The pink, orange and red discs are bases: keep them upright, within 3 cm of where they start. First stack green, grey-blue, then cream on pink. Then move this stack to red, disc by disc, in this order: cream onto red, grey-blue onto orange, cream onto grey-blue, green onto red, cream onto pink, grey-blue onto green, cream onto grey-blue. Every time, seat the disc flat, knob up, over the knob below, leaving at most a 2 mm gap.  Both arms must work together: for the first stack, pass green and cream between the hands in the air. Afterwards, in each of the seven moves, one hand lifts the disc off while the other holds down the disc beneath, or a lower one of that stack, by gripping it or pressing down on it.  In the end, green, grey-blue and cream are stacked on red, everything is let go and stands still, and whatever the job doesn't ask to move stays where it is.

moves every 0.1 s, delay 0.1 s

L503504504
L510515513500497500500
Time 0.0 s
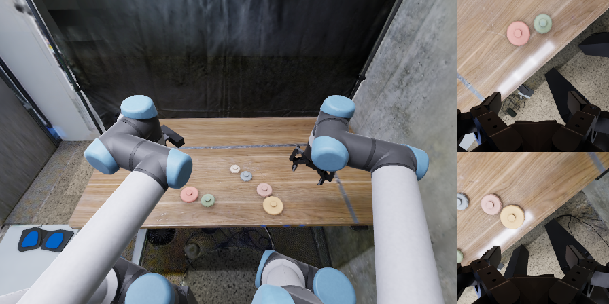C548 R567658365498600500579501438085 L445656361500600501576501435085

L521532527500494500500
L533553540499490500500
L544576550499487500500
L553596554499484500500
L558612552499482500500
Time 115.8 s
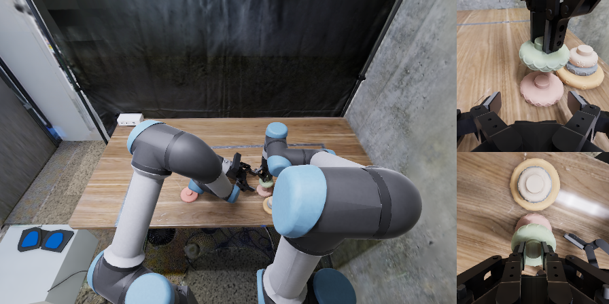C548 R543709399500600500407500463020 L530724406586550489488498401085

L373493541500450512500
L355486536500443510500
L381487527500454507500
L361480521501446505500
L397483513501460503500
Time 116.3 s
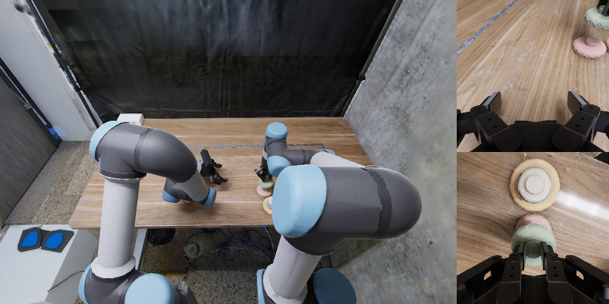C548 R543709399500600500407500463020 L491722418573560531540499408085

L377477506502452501500
L362470497503447499500
L387475495503456499500
L379470486504453497500
L384469478505455496500
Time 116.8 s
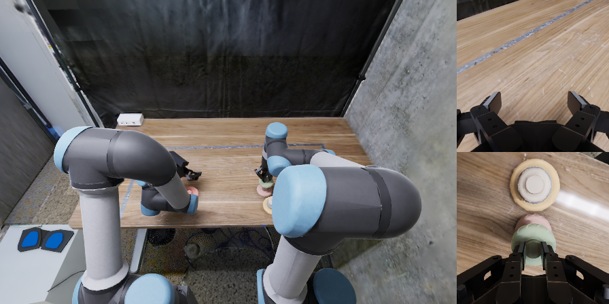C548 R543709399500600500407500463020 L455715419549561563579501438085

L392469474506458495500
L412474476506466496500
L440481482504476497500
L464489488503486498500
L481494494501492499500
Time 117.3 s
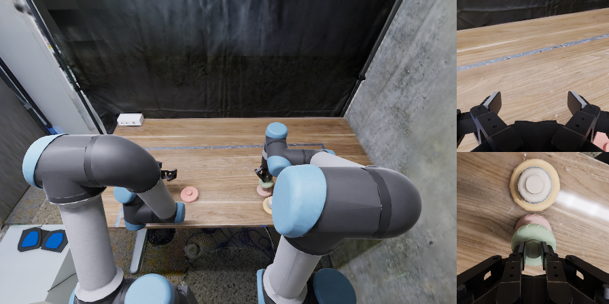C548 R543709399500600500407500463020 L426707413523556580596500472085

L490497497501496500500
L495498499
L497499499
L498499500
hold
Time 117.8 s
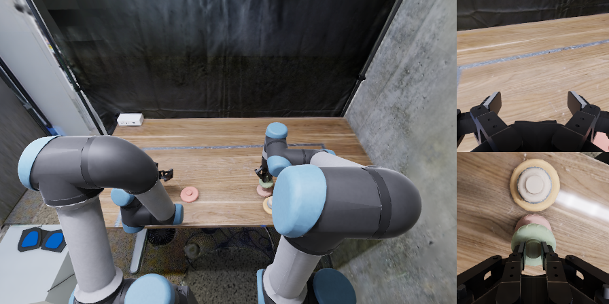C548 R543709399500600500407500463020 L423706412519555582597500477085

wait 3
R492500503500498500490
R468500510500491500490
R432501518500483500490
R389502523500473500490
R401502519500476500490
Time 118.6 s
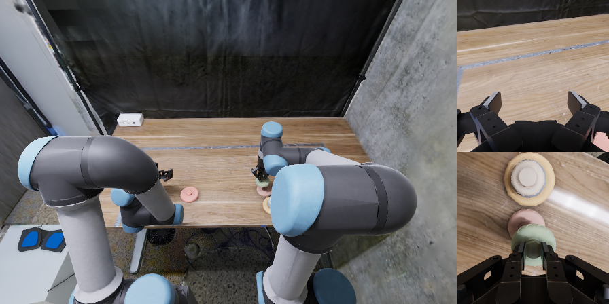C548 R536710401500600500410500457020 L423706412519555582597500477085

R370505513500470500490
R400504507500477500490
R370508497500471500490
R399507495500478500490
R372511483500473500490
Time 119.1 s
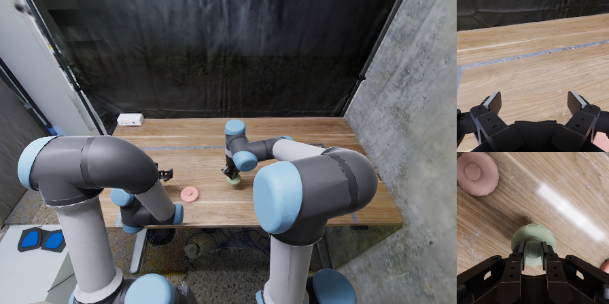C548 R502711404500600500425500434020 L423706412519555582597500477085

R402509484500479500490
R384512472501476500490
R384513465501476500490
R397512465501479500490
R424509472500484500490
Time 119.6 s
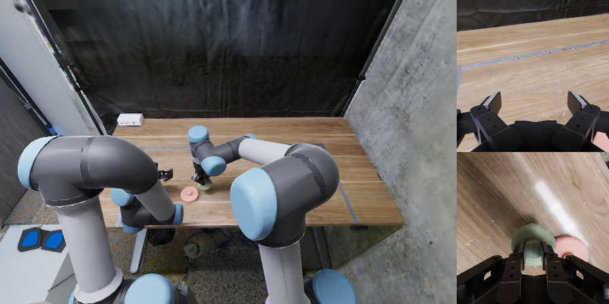C548 R468714398500600500443500418020 L423706412519555582597500477085

R453506482500490500490
R475503490500495500490
R487501495
R494500498
R496500499
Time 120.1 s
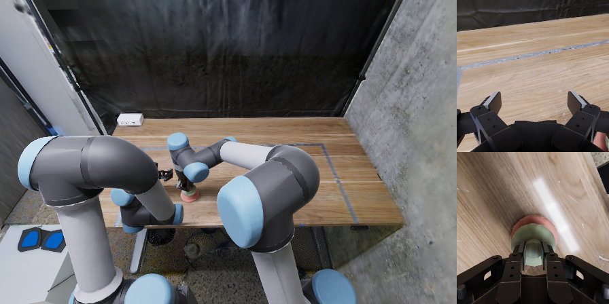C548 R454716392500600500452500412020 L423706412519555582597500477085

R498500500
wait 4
R501503501
R501507501
R501510501
R501512500
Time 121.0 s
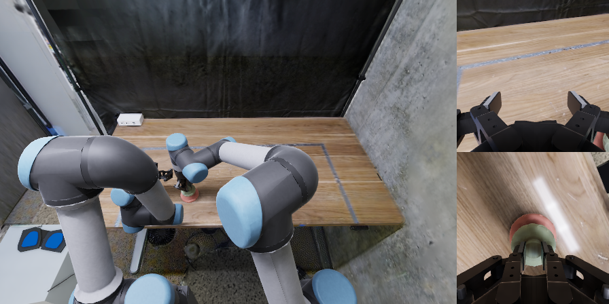C548 R453717392500600500453500412020 L423706412519555582597500477085

R501512500
R501512499
R502511499
R502511499
R502510499500501500490
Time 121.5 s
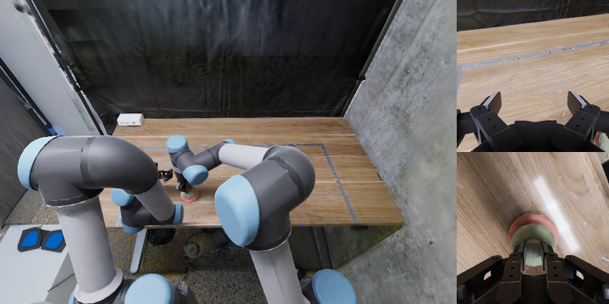C548 R453720392500600500453500412020 L423706412519555582597500477085

R502509499500503500490
R502507499500504500490
R502506499500505500490
R502504499499506500517
R502504499499506500517
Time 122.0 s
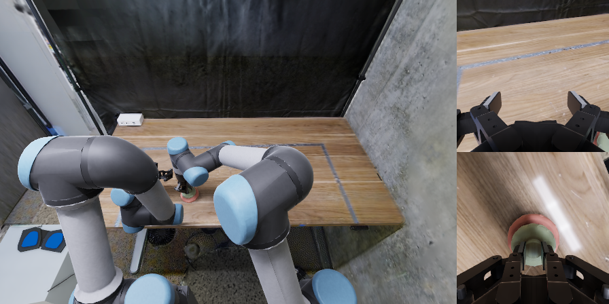C548 R453721392500600501450500413020 L423706412519555582597500477085

R502503499499505500517
R502503499500503500517
R502499499500502500517
R502496500
R502491500
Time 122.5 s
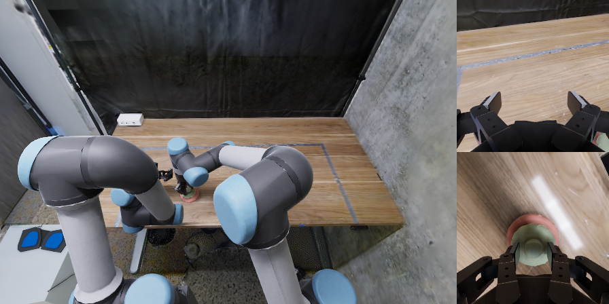C548 R452722392500600500447500415036 L423706412519555582597500477085

R502485500
R502483500
R501482501
R501485501
R501488501
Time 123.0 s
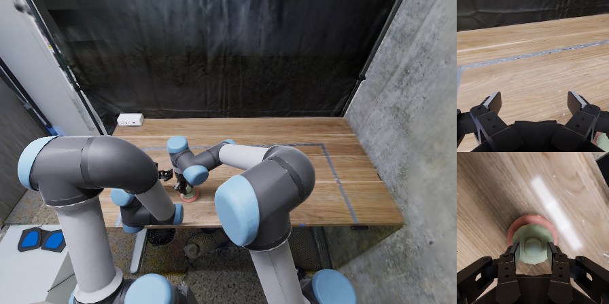C548 R453719392500600500446500416037 L423706412519555582597500477085

R501491501
R501493501
R501495501
R501497501
R501499501
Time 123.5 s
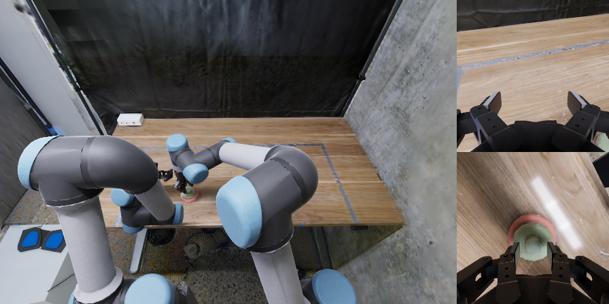C548 R453717392500600500446500416037 L423706412519555582597500477085

hold
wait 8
R509500502499503499500
R535496510499511500500
R572490518499523500500
R615484522500538500500
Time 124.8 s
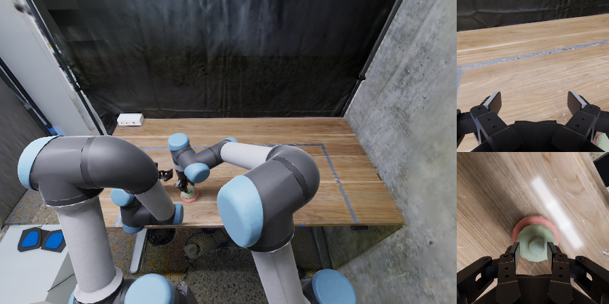C548 R456717393500600500443500418037 L423706412519555582597500477085

R601484518500533500500
R628483511501543500500
R649484499501552500500
R623487496501543500500
R638489482501551500500
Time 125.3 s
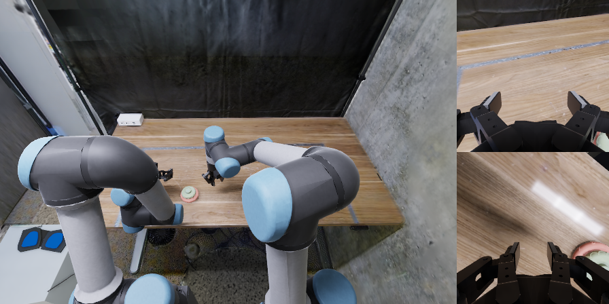C548 R491713398500600500416500446037 L423706412519555582597500477085

R600492482500538500500
R612496469500545500500
R615500456500549500500
R615503446501553500500
R602506443501550500500
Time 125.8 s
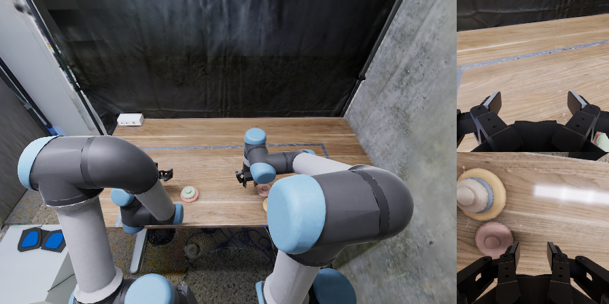C548 R527711391500600499400500491037 L423706412519555582597500477085

R577506451501540500500
R549505466501527500500
R528502479501516500500
R514501490501508500500
R507499495500504500500
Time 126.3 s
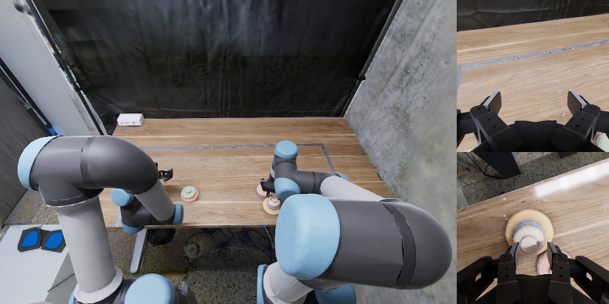C548 R549713379500600500404500529037 L423706412519555582597500477085

R503499498
R501498500
hold
hold
L507501501500501500500
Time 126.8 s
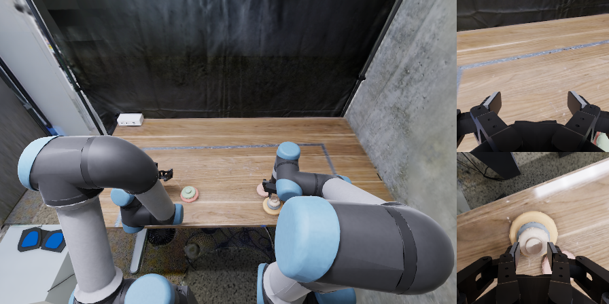C548 R551713378500600500405500531037 L423706412519555582597500477085

L525503504500505500500
L553507506500511500500
L587511507500519500500
L621515504500526500500
L603513502500522500500
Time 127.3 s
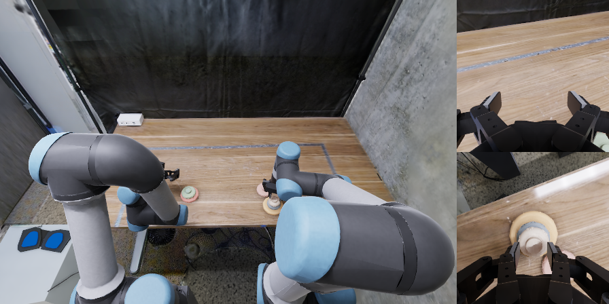C548 R551713378500600500405500532037 L434707413525554580595501470085

L625515494500527499500
L644516482500531499500
L618513483500525500500
L637515469500530500500
L601511474500522500500
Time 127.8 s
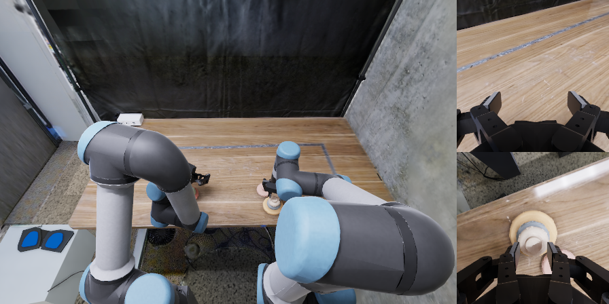C548 R551713378500600500405500531037 L472712412547554570583500444085

L619514459500527500500
L631516443500530500500
L607513451500525500500
L614515438500528500500
L610515430500528500500
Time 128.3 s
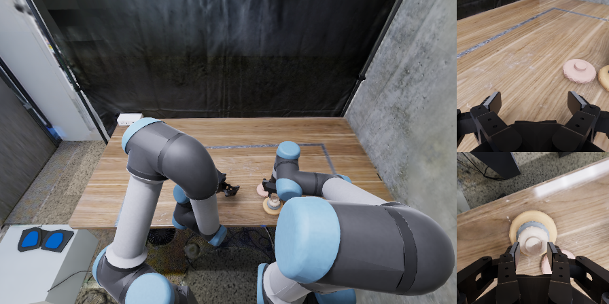C548 R551713378500600500405500531037 L507716399564555554564500423085

L586512443500522500500
L581512438500522500500
L569510442500519500500
L555508451500516499500
L538506465500511499500
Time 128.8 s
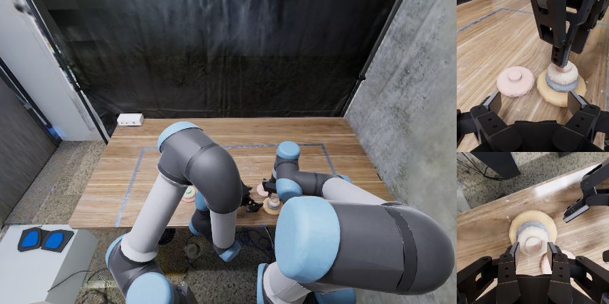C548 R551713378500600500405500531037 L534720381575555537544500410085

L523504479500507499500
L513502489500504500500
L507501495
L504500498
L503500499
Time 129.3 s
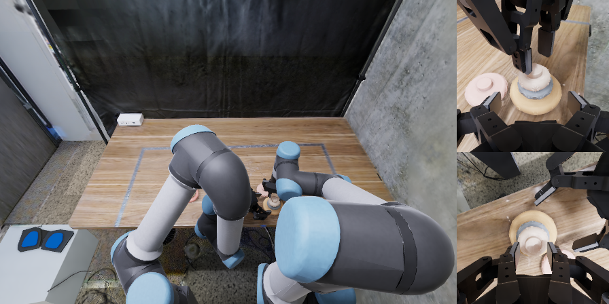C548 R551713378500600500405500531037 L541721375578555531537500407085

L502500499
hold
hold
hold
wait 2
L504502502500499500487
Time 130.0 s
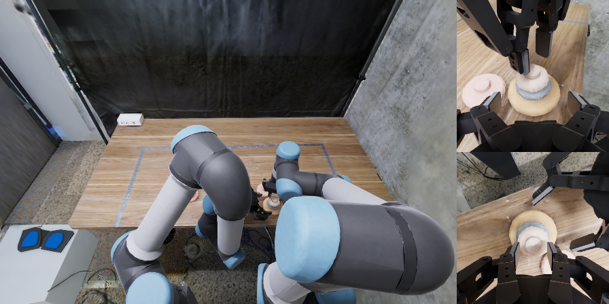C548 R551713378500600500405500531037 L542721374578555531537500407085

L508504504500499500487
L512506505500499500487
L511506505
R500504500 L511507505
R500507501 L511508505
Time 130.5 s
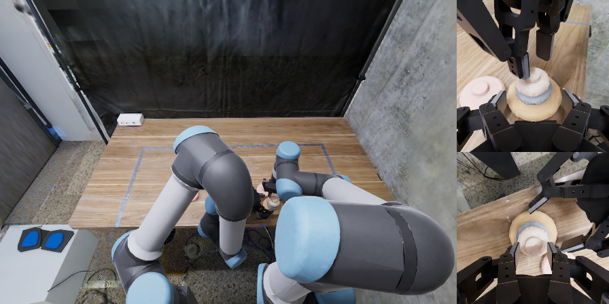C548 R551713378500600500405500531037 L544722375578554531537500407072

R501509501 L510508505
R501510502 L510508505
R501509502 L508507504
R501509501 L507507503
R500509501 L506506503
